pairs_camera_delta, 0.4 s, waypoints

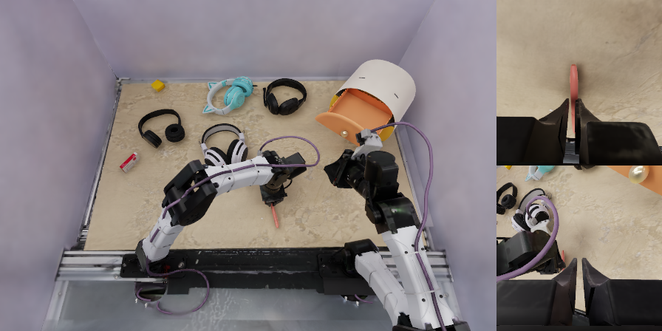R 231 5 851, -31 -50 81, 92 7 39, 8. L 79 122 1017, -1 31 95, 98 -18 7, 9. Camera 984, -1 -46 -89

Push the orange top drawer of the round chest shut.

R: position x=+53 y=-32 z=+21 rotation rx=+10.8 ry=+18.7 rz=+14.1 grip=-8 | L: position x=-8 y=+5 z=+7 rotation rx=-0.2 ry=-1.5 rz=+1.0 grip=-9
